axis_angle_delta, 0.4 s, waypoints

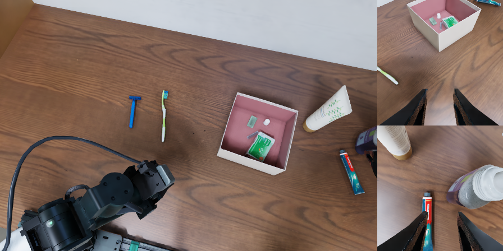R 411 -462 117, 53 8 -84, 42 -89 18, 37. L 198 65 172, 57 -54 -63, -69 -73 0, 32. Camera 141 -9 760, 33 8 -94, 24 -97 0

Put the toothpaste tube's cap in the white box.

done
